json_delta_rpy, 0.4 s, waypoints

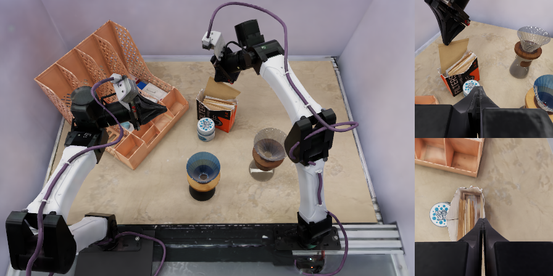R 474 -29 220, 31 69 -65, 92 -38 4, 0. L 299 127 296, 37 -93 -5, -93 -38 2, 0. Camera -165 6 966, 48 0 -88, 0 -100 0

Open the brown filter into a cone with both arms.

{"right": {"position": {"x": -30.1, "y": -19.9, "z": 70.0}, "rotation": {"roll": -4.9, "pitch": -16.2, "yaw": -5.6}}, "left": {"position": {"x": 0.3, "y": 0.2, "z": 0.5}, "rotation": {"roll": 0.4, "pitch": -0.2, "yaw": 0.0}}}
